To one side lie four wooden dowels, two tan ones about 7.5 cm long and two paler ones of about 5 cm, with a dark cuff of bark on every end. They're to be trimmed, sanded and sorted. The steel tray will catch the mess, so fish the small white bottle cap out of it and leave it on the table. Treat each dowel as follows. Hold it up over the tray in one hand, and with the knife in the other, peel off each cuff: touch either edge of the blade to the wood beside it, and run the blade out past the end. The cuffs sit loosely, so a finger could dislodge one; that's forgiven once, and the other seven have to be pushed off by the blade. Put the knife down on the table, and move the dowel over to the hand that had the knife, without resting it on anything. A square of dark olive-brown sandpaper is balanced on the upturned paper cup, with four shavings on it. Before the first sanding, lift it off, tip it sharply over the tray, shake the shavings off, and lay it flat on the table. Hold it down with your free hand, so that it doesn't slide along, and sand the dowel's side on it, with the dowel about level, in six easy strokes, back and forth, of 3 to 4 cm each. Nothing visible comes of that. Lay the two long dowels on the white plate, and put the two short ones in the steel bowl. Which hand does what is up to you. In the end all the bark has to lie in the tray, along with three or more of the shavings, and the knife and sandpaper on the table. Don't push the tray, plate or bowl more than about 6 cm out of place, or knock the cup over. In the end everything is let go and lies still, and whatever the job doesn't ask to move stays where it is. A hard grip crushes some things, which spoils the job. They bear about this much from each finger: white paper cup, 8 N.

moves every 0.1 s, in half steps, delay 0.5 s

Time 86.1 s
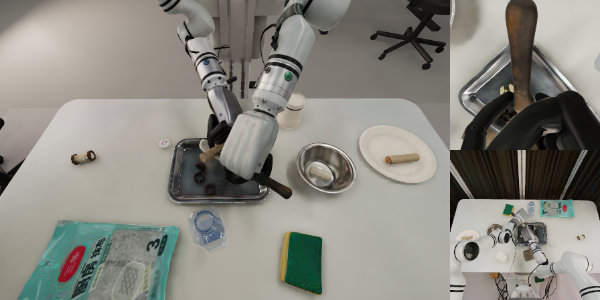C558 R488596310484595472570491430020e451515373 L509591293501599511433509427023e553492363

R486478495531488473490 L516502509
R494490500517494485490 L512500504
R494496498 L508502502
L504502500
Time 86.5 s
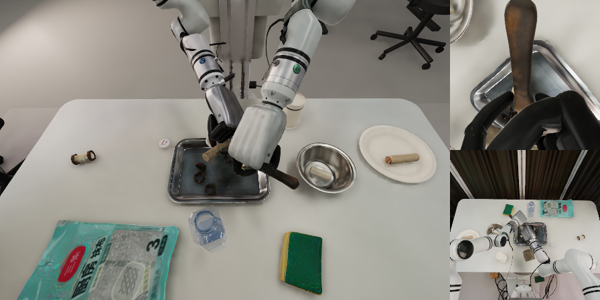C558 R489595311495598482572491431020e446510372 L512591297501599511433509427023e556490363

L504502500
L504502500
L504502500
L504502500
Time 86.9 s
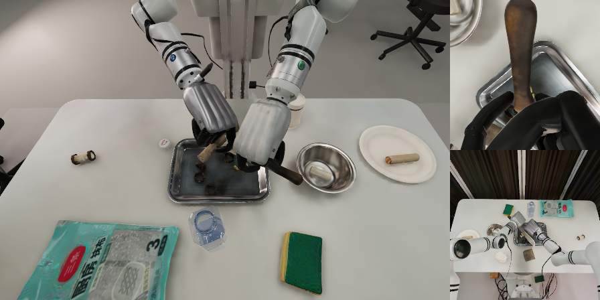C558 R487591309512599499574491433020e434499370 L514591299501599511433509426023e558489363

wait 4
R496490502508502488490 L518494511500496500490
R494478506513504473490 L537486521500492502490
R490470502513506469490 L565474533500486506490
R492472506513506469490 L584464541500480508490
R492472506511506468490 L602458548500476508490
R492474508509506468490 L610454550500474510490
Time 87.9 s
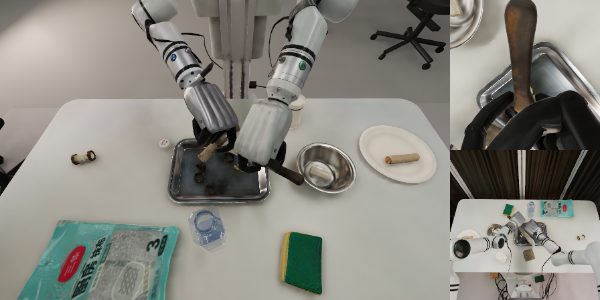C558 R488591310514599501573490433020e433498371 L515591299501599511433509426023e559488363

R494474508505506468490 L618462555500474510490
R496474508503506466490 L620470555498474510490
R498474510503504464490 L620482559500474510490
R500478512505502464490 L621490561500474510490
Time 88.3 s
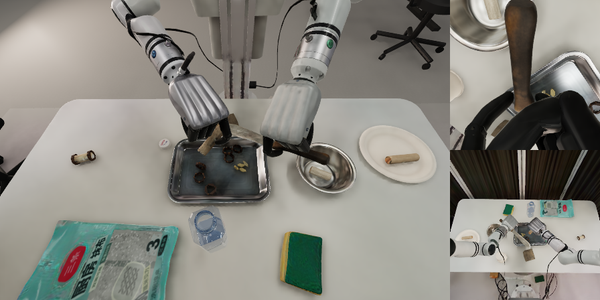C558 R487585312537592510567481428020e424497374 L529587307496599512440508420023e569482364

R505478514505502466490 L621496561500476508490
R507480514507502466490 L621498563502476508490
R511482514509502466490 L621498563502474508490
R509484514509502468490 L623496563500474508490
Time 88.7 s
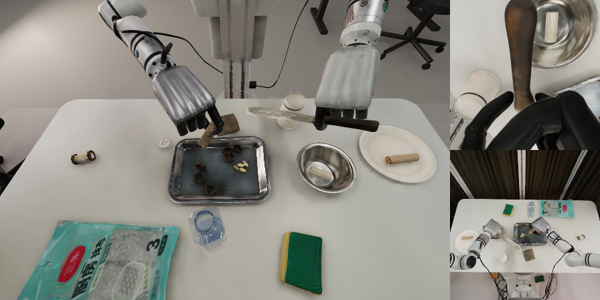C558 R487580314560579512557468424020e416501378 L551580319487598512455505411023e586476371

R511484518513502467490 L621498563500474508490
R511486518515502467490 L621502563500476508490
R515488517517500467490 L615528559500474508490
R515490517517500469490 L606556558502472508490
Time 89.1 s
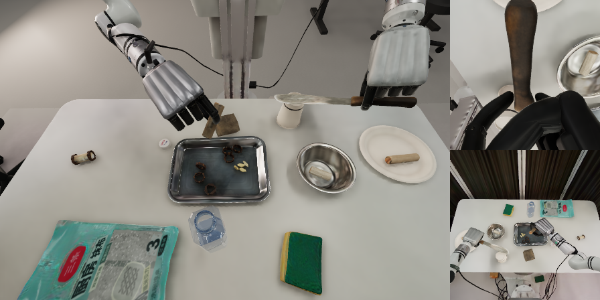C558 R488575317579559514545459421020e412506382 L575580332478597510470503405023e602474382

R515492517519502471490 L572588545502474510490
R517492517521502471490 L547606532502476510490
R517492515523502471490 L521606521502480512490
R517492515523504471490 L515596515502482510490
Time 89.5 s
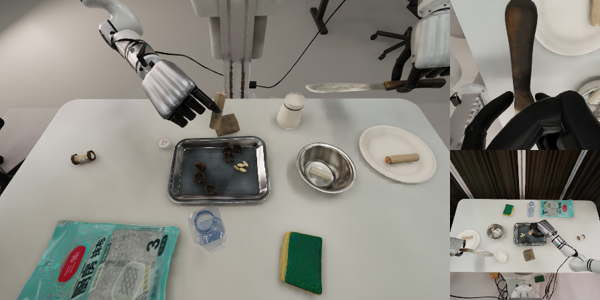C558 R491572320592536518533458415020e412511384 L599581345470595506488502401023e613474395

R517494515523504473490 L504578510500486508490
R519492517523504471490 L498566508500488508490
R517492515521504473490 L494548504500492506490
R517492515521506473490 L494534502502494504490
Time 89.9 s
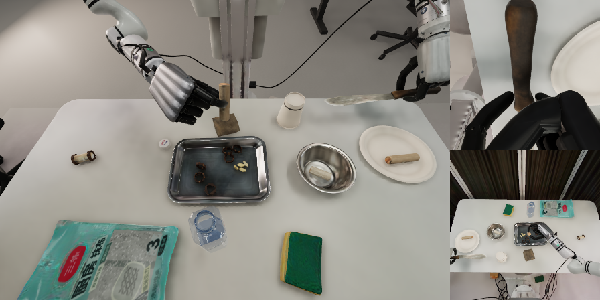C558 R494569323597511521523465409020e413515385 L615597352464593501506504400023e618488400

R510496508511504484490 L494518500500496502526
R504500504502500494490 L496508498500498502526
L496502498500500502517
L496502498500500502506
